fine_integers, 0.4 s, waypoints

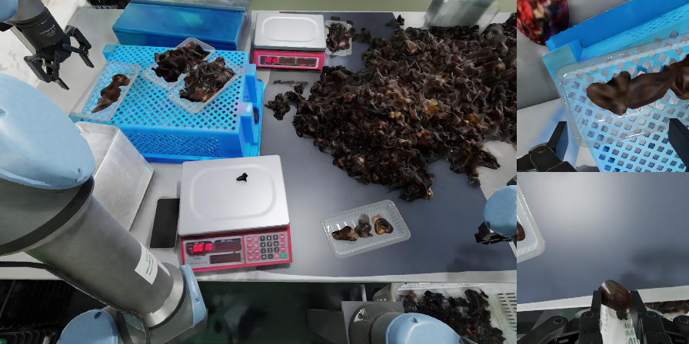R 218 -550 156, 0 0 -100, -7 -100 0, 27. L 611 493 278, 0 0 -100, 91 -41 0, 87. Camera 75 2 759, 46 0 -89, 1 -100 0
21757,-54973,15632,31394,-1040,62,2688,61075,49335,27782,-26367,-17077,85,8749

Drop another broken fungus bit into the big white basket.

10291,-64803,8869,31387,-1075,-12,30,61076,49330,27757,-26367,-17078,76,8720
